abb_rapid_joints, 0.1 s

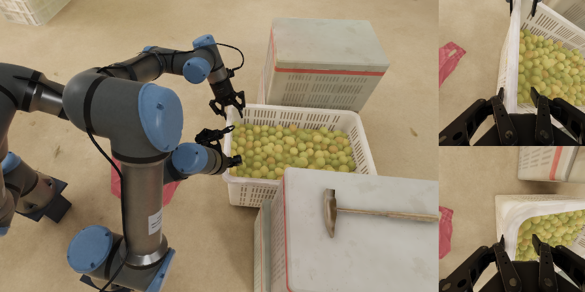R joints -83 -118 -87 -78 65 -9, 647 -246 286, -4 -47 -88, 52 -76 39, 56. L joints -153 -120 -97 -28 113 -84, 450 -350 290, 56 -5 -83, 52 -76 39, 56. Camera 42 -585 1073, 48 32 -82, 56 -83 0
T_ROB_R: MoveAbsJ [-83.4,-117.9,-86.6,-78.2,64.7,-8.5], vmax, fine, tool0;
T_ROB_R: g_MoveTo 56.2;
T_ROB_L: MoveAbsJ [-152.5,-119.6,-96.8,-27.9,113.3,-84.2], vmax, fine, tool0;
T_ROB_L: g_MoveTo 56.1;

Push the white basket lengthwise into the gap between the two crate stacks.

T_ROB_R: MoveAbsJ [-83.2,-118.1,-87.1,-77.4,63.9,-8.1], vmax, fine, tool0;
T_ROB_R: g_MoveTo 56.4;
T_ROB_L: MoveAbsJ [-152.5,-120.1,-97.3,-26.0,113.2,-84.2], vmax, fine, tool0;
T_ROB_L: g_MoveTo 56.2;
